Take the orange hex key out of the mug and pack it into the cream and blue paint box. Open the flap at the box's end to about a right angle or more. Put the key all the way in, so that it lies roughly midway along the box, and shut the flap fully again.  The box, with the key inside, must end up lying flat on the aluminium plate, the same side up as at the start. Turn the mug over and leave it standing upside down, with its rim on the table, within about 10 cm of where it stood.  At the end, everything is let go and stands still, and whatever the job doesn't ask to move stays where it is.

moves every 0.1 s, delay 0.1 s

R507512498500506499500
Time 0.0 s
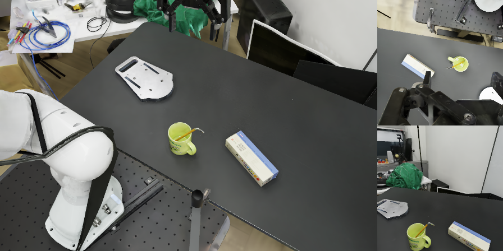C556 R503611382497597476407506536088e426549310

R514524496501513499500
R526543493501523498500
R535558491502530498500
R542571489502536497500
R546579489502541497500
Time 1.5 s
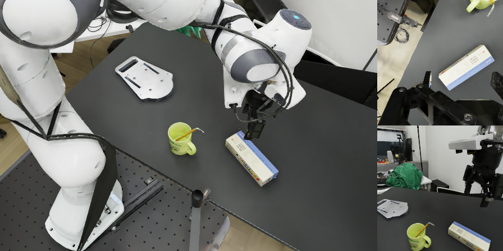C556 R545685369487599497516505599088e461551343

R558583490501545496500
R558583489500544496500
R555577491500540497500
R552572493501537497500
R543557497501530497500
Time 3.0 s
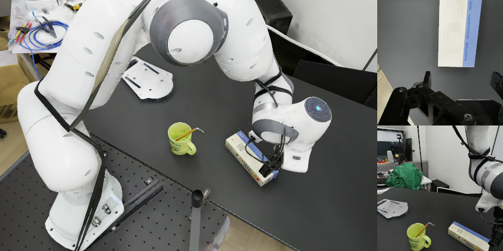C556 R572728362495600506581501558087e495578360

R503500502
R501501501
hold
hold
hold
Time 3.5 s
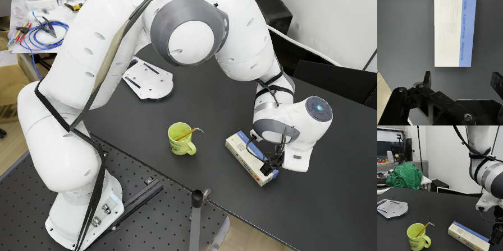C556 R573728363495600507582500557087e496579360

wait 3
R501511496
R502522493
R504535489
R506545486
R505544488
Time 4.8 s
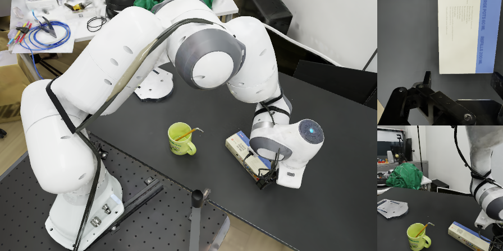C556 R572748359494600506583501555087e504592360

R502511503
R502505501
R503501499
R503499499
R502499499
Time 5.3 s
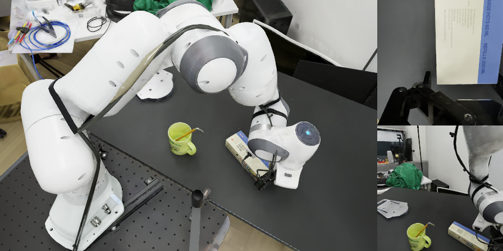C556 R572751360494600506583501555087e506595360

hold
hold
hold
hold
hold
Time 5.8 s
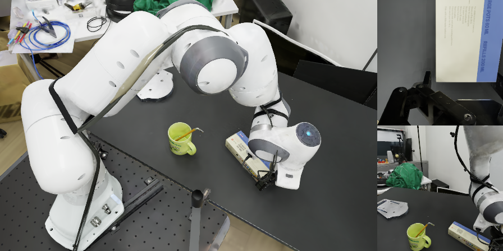C556 R573751360495600507582500557087e506595360

hold
R499499500500501500460
R499499500500501500460
R499499500500501500460
R499499500500500500460
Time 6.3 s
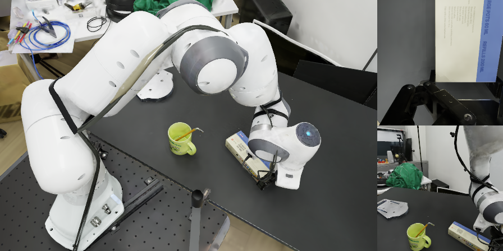C556 R573751360495600507582500557073e506595360

R499500500500500500460
R499500500500500500460
R499500500500500500460
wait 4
R500498499496500497490
R501496497492500495490
R502495495486500491490
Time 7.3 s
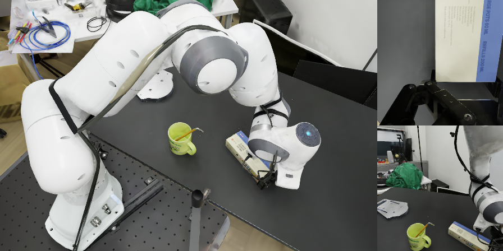C556 R574751360497600506582499557072e505595362

R501494494482501489490
R501493493479501487490
R501494493478501486490
R501495492478501487490
R502496491478501487490
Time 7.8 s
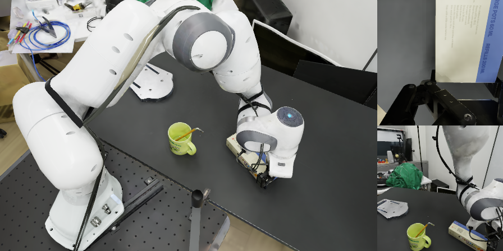C556 R574749359509599489582498557072e499596374

R503496490478500487490
R505495489479500487490
R505495490479500487490
R506495490479500487490
R506494491481499488490
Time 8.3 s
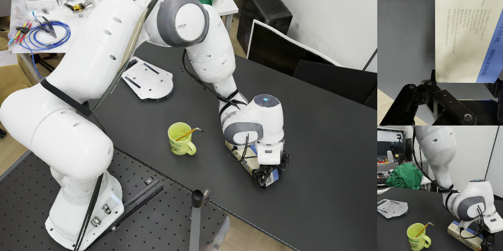C556 R575748357523591466583500556071e486606393

R507495492483499489490
R506495493486499491490
R506495493489500493490
R505496494492500495490
R504497494494501497490
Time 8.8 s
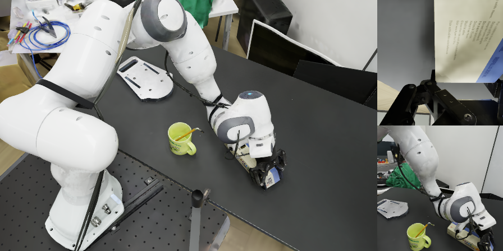C556 R575748356532583455582499558071e476616402

R504497495495501498490
R504498495496501499490
R503498496497501499490
R502498498497501499490
hold
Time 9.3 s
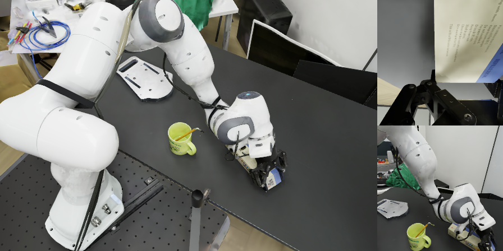C556 R576748355534581453582500558071e474619404

R500498502
R500499502
R500499502
R499499502
R499499502
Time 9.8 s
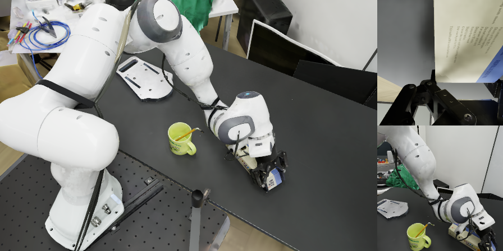C556 R576747355534580451582500557071e473620404

R499499502
hold
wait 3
R499499500501500501516
R499499500501500501516
R499499500501500501516
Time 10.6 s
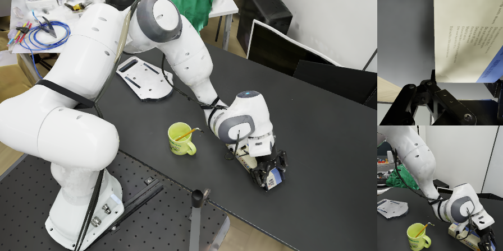C556 R577747355534580451582500557077e473620404

R499499500501500501510
hold
hold
hold
hold
hold
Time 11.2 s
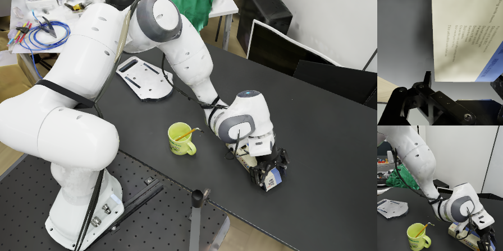C556 R577747355534580451582500557087e473619404

hold
hold
R499502500
R494501508504500502500
R490500515507500505500
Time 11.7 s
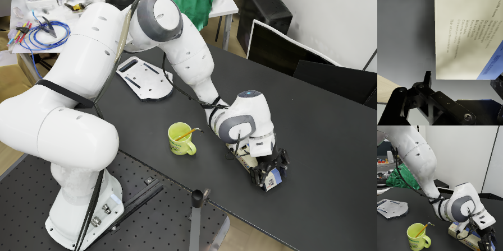C556 R576747355533581451582501557087e474618403

R483497527514500509500
R478494536519500512500
R472492544524501515500
R469490548527501517500
R469492546527502517500
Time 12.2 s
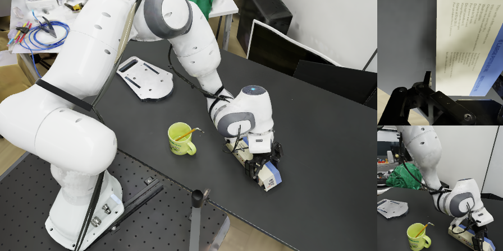C556 R569748368521593469581501558087e481604395

R470496541526502516500
R473501533521502513500
R475507525517502511500
R478510517512503509500
R480513512508503507500
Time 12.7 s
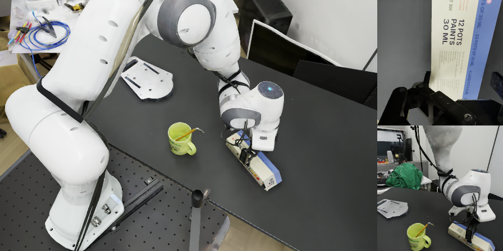C556 R562745381505600496581499559087e491590379

R484512506505503505500
R488511502502503503500
R491510499501503502500
R492510497500504502500
R492510497500504502500
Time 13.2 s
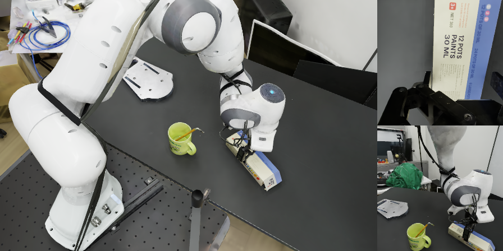C556 R560746383502600499580499559087e493589376

R492510496500504502500
R494509496500503502500
R496508497
R498507498
R500506498
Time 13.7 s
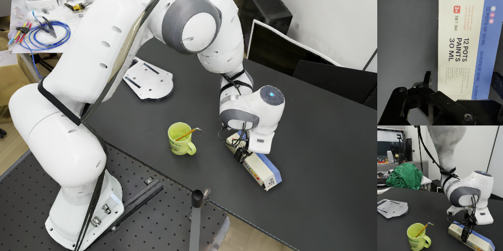C556 R557747383500600500583500556087e493589376

R502504500
R503502501
R504500502
R504500502
R503500501
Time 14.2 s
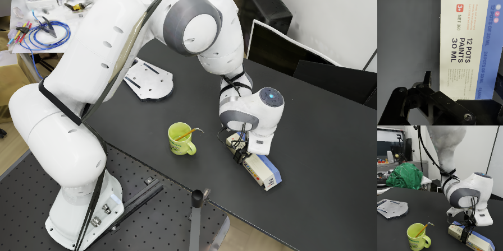C556 R557748382500600500583500556087e493590377

hold
hold
hold
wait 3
R500499499500500499460
R500499499500500499460
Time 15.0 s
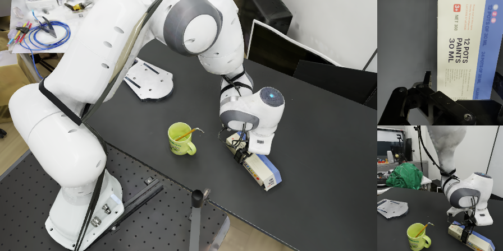C556 R558748383500600500582500557086e494590377

R500499499500500499460
R500499499500500499460
R500499499500500499460
R500499499500500499460
R500499499500500499460
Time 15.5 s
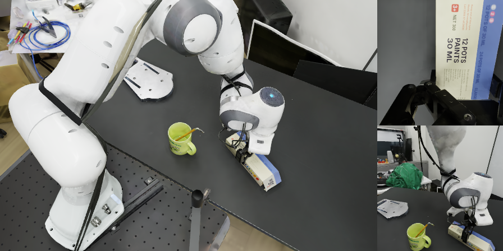C556 R558748383500600500583500556072e493589377

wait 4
R500487499
R500475499
R496452503
R489431507500499500490
R470420521
R453416533501498503490
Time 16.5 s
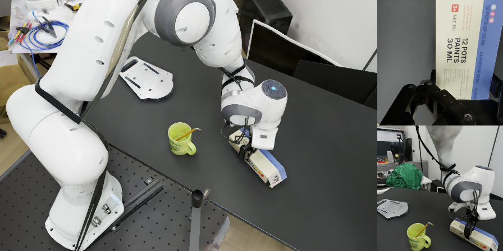C556 R561739384503600499582498558072e488584378

R436424543501498503490
R427433547500497503490
R422445549500497503490
R421453548499497503490
R422461548499497503490
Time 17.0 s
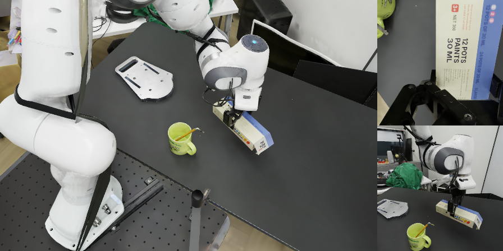C556 R540714405503600500578498562072e466566376

R424466548499497502490
R426472549499497502490
R427477550499497502490
R428484551499497502490
R430489551499497501490
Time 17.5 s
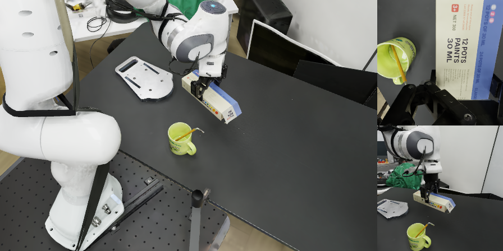C556 R516707426501600500575499567072e452559374

R431496552499497501490
R432501554499497500490
R435508556499497500490
R439515557498497500490
R443525557497497499490
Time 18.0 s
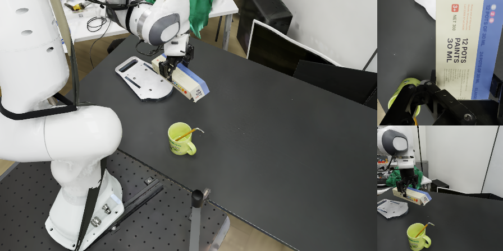C556 R489706447500600502571498571072e442560377

R445533558497497499490
R447541557497498499490
R448547557498498500490
R454549552
R461550548498499500490
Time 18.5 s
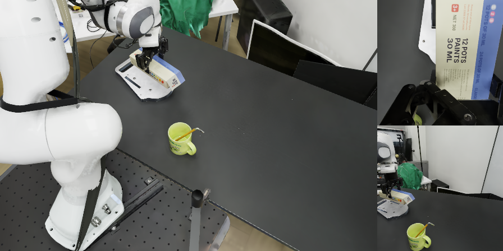C556 R464719468500600501565499576072e434571391

R472548538
R480547531
R489542521
R496538514
R500529510
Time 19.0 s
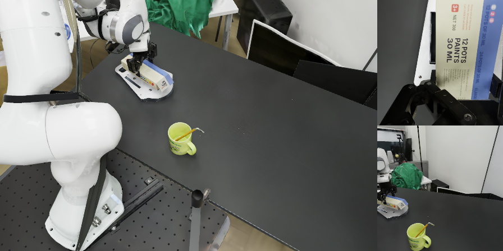C556 R455734476501600499563500577072e430584401

R501522509502503501490
R501516508502503501490
R501512508502502501490
R501508507502502501490
R500504507502502501490
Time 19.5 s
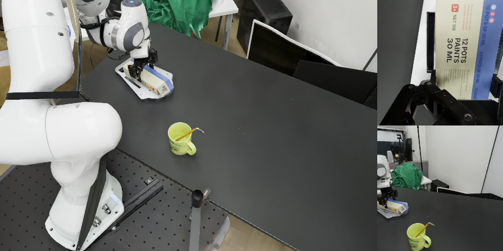C556 R455742477502600498563500577072e429591405

R500502506502502502490
R500501506502503502490
R500500506502503502490
R500500505502502502490
R501500504
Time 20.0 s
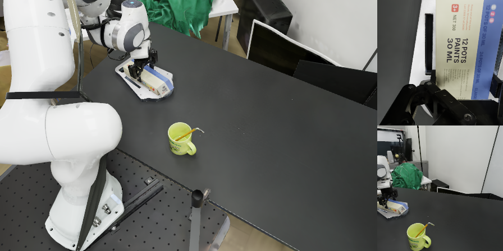C556 R455743478501600499564500577072e430591405

R501500502
hold
hold
hold
hold
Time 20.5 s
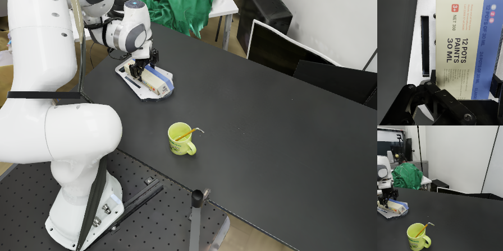C556 R456743479500600500565500576072e432592405

hold
hold
hold
R500499499500500499515
R500499499500500499515
R500499499500500499515
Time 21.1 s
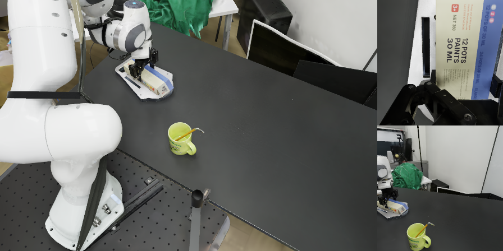C556 R455743479500600500565500576075e432592405

R500500499499500499510
hold
hold
hold
R502500498
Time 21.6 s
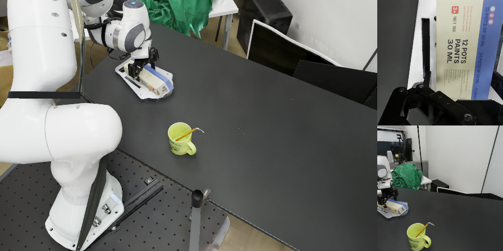C556 R455743479500600500565500576087e432592405

R502500498
R501500498
R500501498
R502500496502500503500
R504499494504500506500
R508497491508500510500
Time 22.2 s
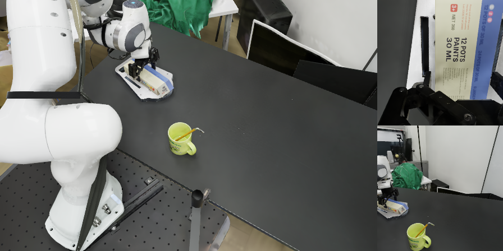C556 R456743479501600500565499576087e433591405

R510494491511500513500
R512490490513500515500
R512487490514500515500
R509485492514499515500
R508485493514499514500
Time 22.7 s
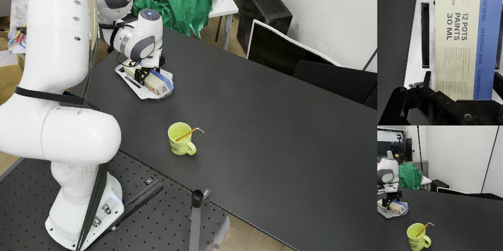C556 R460744475487599509566501575087e447590403

R507486494514500513500
R507487495514500512500
R507488495514500511500
R508490495514500511500
R509493496514501512500
